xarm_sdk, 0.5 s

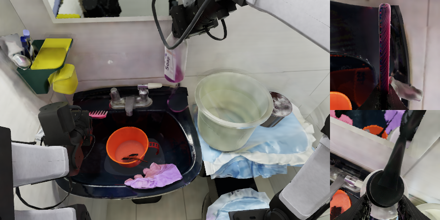R 426 -29 386, 62 28 -74, 41 -91 -1, 28. L 329 267 165, 85 6 -51, 52 -11 85, 6. Camera -52 52 667, 61 -6 -79, -8 -100 1
right.set_servo_cartesian([425.9, -28.9, 385.6, -179.6, -42.5, 23.8])
right.set_gripper_position(255)
left.set_servo_cartesian([328.7, 267.5, 165.2, 121.2, -7.1, 90.0])
left.set_gripper_position(55)

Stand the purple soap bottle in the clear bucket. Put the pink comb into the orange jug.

right.set_servo_cartesian([394.0, -116.0, 392.3, -179.9, -42.2, 11.9])
right.set_gripper_position(0)
left.set_servo_cartesian([309.6, 244.3, 158.6, 122.7, -20.4, 75.0])
left.set_gripper_position(0)
